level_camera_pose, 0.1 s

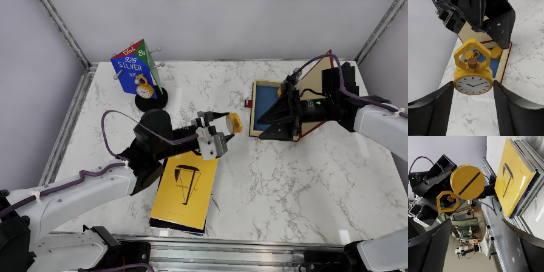R 121 491 294, -97 22 7, 22 98 -3, 66. L 38 486 299, 94 8 32, 20 61 -76, 51. Camera 704, -4 87 48, 100 5 0
R530623324403522507522598497066 L510622325594508532520561424051

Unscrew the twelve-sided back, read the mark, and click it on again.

R531623322401513509515590541073 L510623320600504508507530405038
